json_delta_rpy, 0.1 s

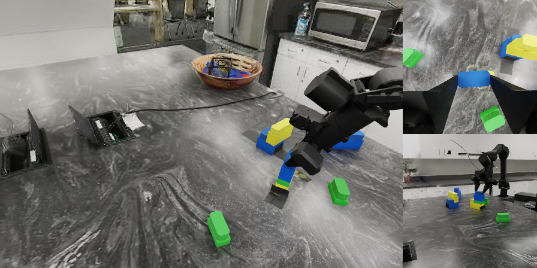R 429 66 116, 48 -3 -88, -4 -100 1, 55. Camera 386 575 494, 43 -69 -58, -84 -55 4

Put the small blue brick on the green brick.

{"arm": {"position": {"x": 0.1, "y": -0.4, "z": 1.1}, "rotation": {"roll": -0.1, "pitch": -0.2, "yaw": -0.2}, "grip": 1.00}}
